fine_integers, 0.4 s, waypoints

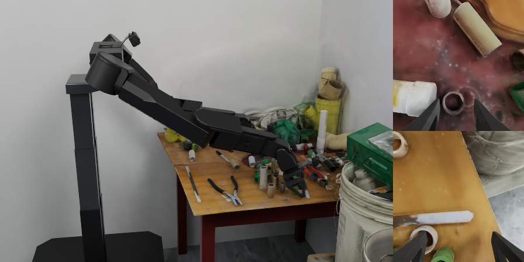R 670 -334 25, 44 -15 -88, -31 -95 0, 66. L 635 61 7, 52 -12 -85, -20 -98 2, 35. Camera 84 -1758 797, 13 93 -34, 99 -14 0
67039,-33441,2486,29356,-4678,7300,6621,63460,6108,666,29377,-2934,8413,3519

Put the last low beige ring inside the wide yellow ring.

66927,-33439,2266,29358,-4691,7216,6668,63744,6207,1076,29336,-2955,8761,3586
